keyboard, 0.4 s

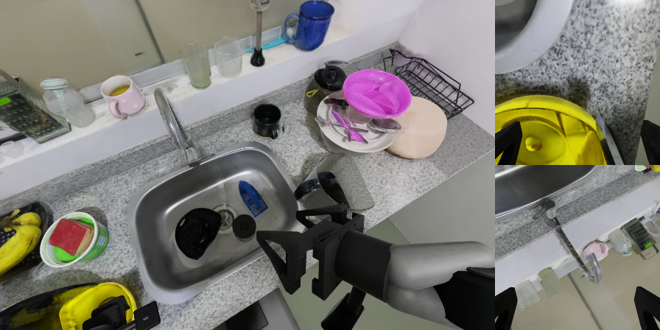R 51 311 58, -67 59 45, -74 -51 -43, 89. L -280 582 -125, 3 100 -3, 46 -4 -89, 89. Camera 833, -1 89 46, 100 1 0

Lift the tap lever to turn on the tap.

R> a23 r31 w39 k22 e3 j29
